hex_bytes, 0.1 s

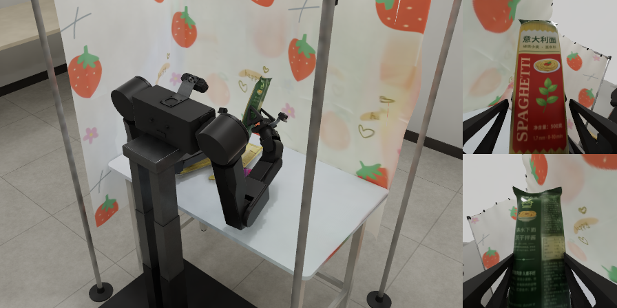R 95 929 1667, -38 -55 74, 56 50 66, 74. L 57 986 1653, 80 -55 -25, -55 -50 -67, 99. Camera 1225, 0 56 83, 100 0 0

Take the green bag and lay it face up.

81F8078027F683C800AB57F08048167F87FA80A07C
